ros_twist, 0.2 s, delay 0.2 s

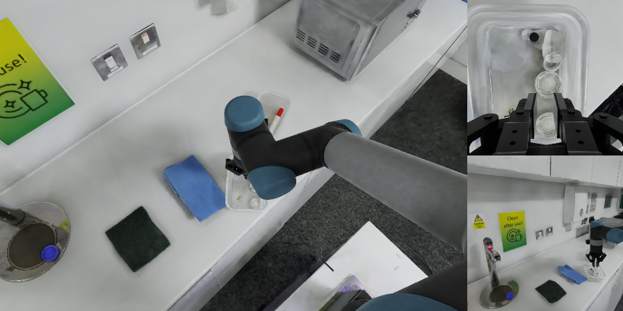R 459 -34 86, -7 -8 -99, -65 -75 11, 15. Camera 229 211 832, 37 -29 -88, -63 -78 -1

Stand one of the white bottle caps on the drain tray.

twist: {linear: {x: 0.000, y: 0.000, z: -0.098}, angular: {x: 0.00, y: 0.00, z: 0.00}}
gripper: {position: 0.015}
